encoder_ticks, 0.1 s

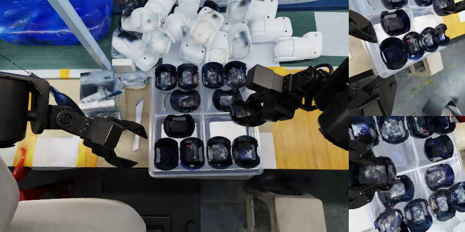R joints -18 -101 39 -118 -36 19 50, 334 -389 171, 8 33 -94, 97 -24 0, 38. L joints -70 37 -82 -138 54 63 -21, 213 -74 189, -19 -55 -81, -95 32 0, 70. Camera 149 -200 789, 27 5 -96, 1 -100 -5
1845,898,2487,711,1640,2267,2613,38,1254,2473,1112,477,2664,2768,1807,70

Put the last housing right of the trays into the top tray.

1863,921,2467,674,1740,2207,2672,25,1204,2584,1038,420,2566,2681,1693,70
